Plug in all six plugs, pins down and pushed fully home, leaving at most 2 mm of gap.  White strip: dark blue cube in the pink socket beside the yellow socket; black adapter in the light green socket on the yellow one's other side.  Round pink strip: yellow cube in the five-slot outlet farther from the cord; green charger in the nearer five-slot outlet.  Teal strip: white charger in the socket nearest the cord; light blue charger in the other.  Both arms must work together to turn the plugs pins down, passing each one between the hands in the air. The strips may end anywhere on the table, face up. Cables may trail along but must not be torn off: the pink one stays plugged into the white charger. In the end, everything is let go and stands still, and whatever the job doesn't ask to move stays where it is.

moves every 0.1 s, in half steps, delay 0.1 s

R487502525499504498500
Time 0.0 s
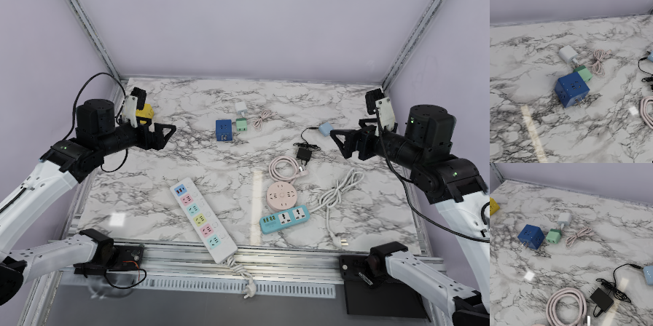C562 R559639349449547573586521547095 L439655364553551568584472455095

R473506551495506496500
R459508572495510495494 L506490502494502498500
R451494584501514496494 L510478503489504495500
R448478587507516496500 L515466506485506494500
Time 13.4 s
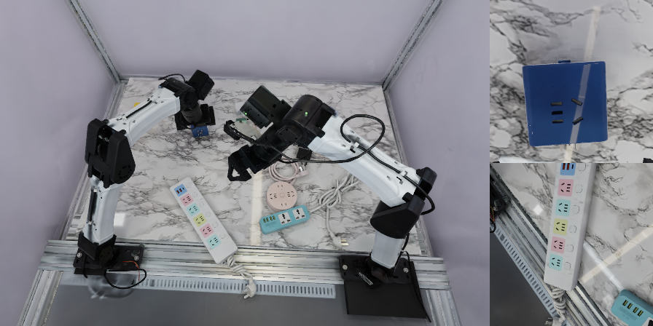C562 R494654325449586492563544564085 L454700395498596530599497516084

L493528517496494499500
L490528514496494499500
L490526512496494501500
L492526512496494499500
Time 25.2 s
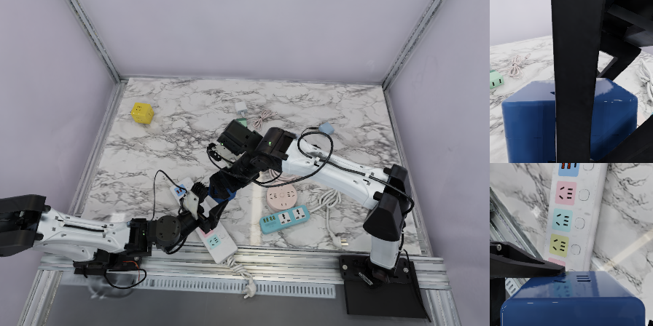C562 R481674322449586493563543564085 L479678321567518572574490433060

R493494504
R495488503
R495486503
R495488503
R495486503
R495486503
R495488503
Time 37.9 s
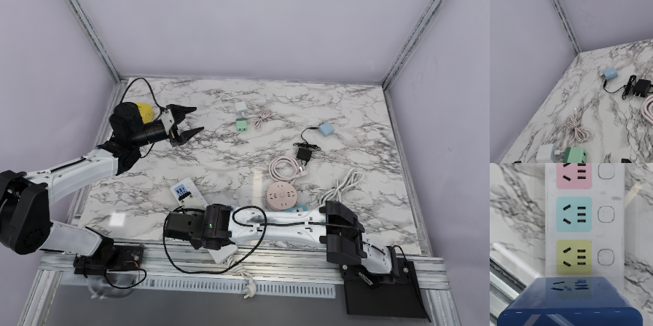C562 R465696303474591533581501559059 L464657371589512543536537415058

R505514504
R506510502
hold
hold
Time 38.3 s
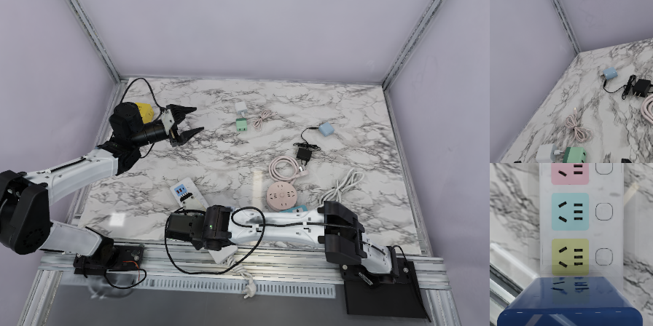C562 R466698303475591534581500559059 L464657371589512543536537415058

R498494499
R498492499
R500494500
R500494500
R500494500
R500494500
R500494500
R500494500
R500494500
R500494500
R500494500
R500494500
R500494500
R500494500
R500494500
R500494500
R500494500
R500500500
R500506500
R500508500501500498490
R500508500
R502512501
R502516501
R502520501499500496490
R502522501
R502526501
R502530501500500494490
R507538498498500491490
R512544495496500491490
R514550494495500488490
R519556491495500488490
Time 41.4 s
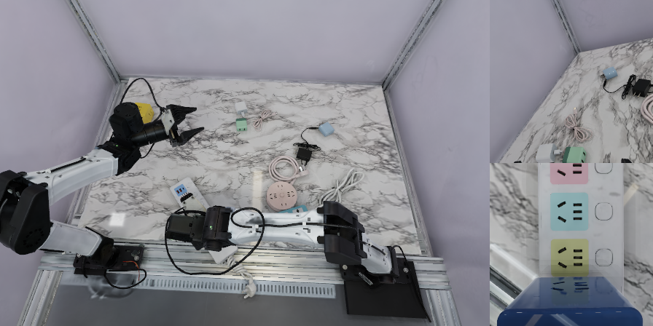C562 R466699303476591534581500559059 L464657371589512543536537415058

R522560489494498486490
R524566488492498485490
R527564487490498483490
R529566485491498481490
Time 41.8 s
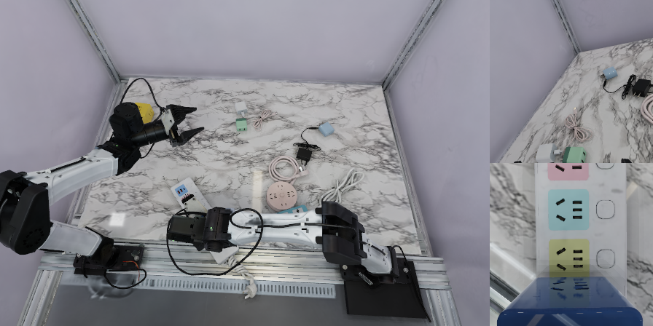C562 R467701303477591534581499559059 L464657371589512543536537415058

R529566485491498481490
R533572484489498478490
R533576484490498476490
R536578483488498476490
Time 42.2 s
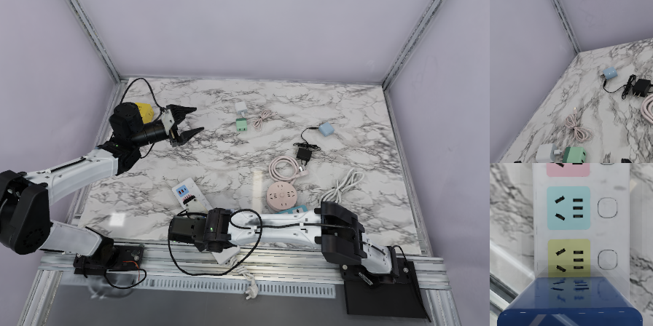C562 R467702303478591534581498559059 L464657371589512543536537415058

R538584482489498474490
R543592481487498473490
R545596479487498471490
R550602479486498469490
R556608476485498465490
R561612474484498462490
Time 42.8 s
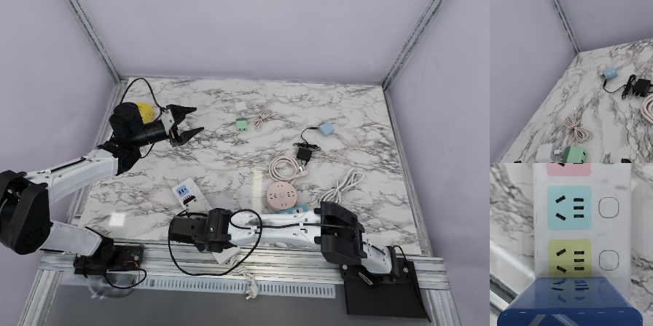C562 R467703303477591534581498559059 L464657371589512543536537415058

R566618473482498460490
R568622471481498457490
R573626471481498457490
R573626471481498457490
R573626471481498457490
R573622471481498457490
R575624471481498455490
R575624471481498455490
